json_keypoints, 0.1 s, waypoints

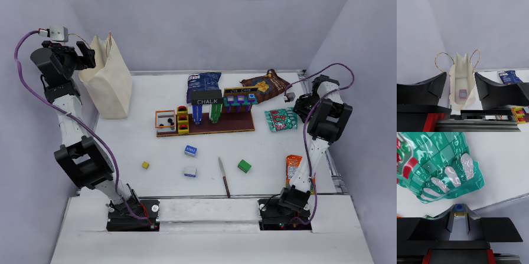R 431 -498 17, 6 11 -99, 88 -48 0, 24. L 488 466 404, 100 -4 0, -4 -100 0, 74. Camera -171 40 954, 49 0 -87, -1 -100 0
{"right": {"points": [424.0, -511.1, 135.6, 412.3, -487.1, 16.5, 450.6, -508.1, 16.6]}, "left": {"points": [368.1, 471.3, 404.7, 486.2, 419.3, 404.4, 490.0, 513.6, 404.5]}}

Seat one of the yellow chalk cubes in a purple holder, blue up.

{"right": {"points": [424.5, -506.7, 190.5, 434.2, -491.6, 70.9, 459.3, -507.7, 74.7]}, "left": {"points": [368.3, 470.8, 405.2, 486.5, 419.1, 404.5, 489.9, 513.8, 405.5]}}
